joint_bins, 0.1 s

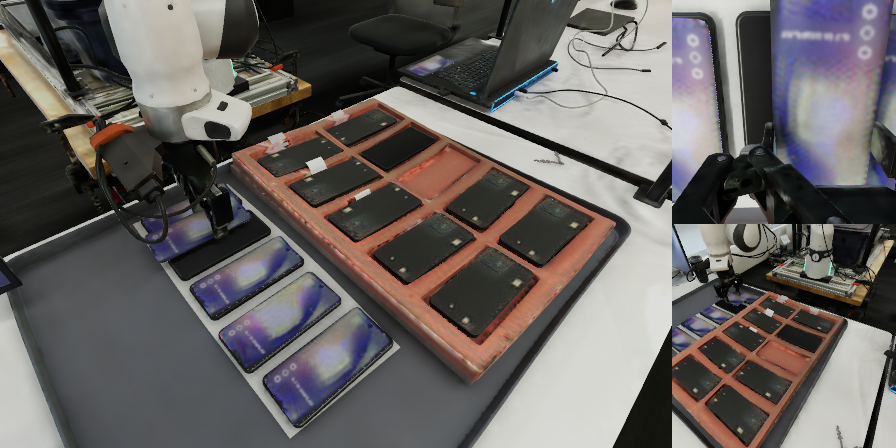R joints -46 22 11 -137 -11 159 -109, 413 -280 40, 0 -1 -100, -99 11 0, 69. Camera 858 -480 466, -47 54 -69, 74 67 2

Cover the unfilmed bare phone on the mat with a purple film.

128 128 128 128 128 128 128 172
